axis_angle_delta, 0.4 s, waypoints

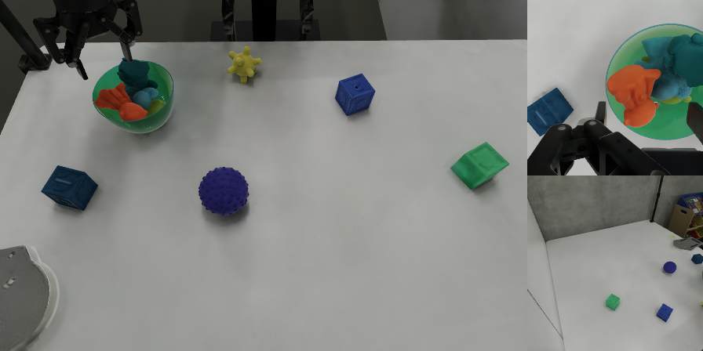R 485 -292 156, 9 -12 -99, -62 77 -15, 75. Camera 915 -34 567, -47 0 -88, 2 100 -1

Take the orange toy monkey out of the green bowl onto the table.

position: 1.4 -1.7 -7.2; rotation: 0.29 -0.36 0.89 1.0; gripper: 7.5
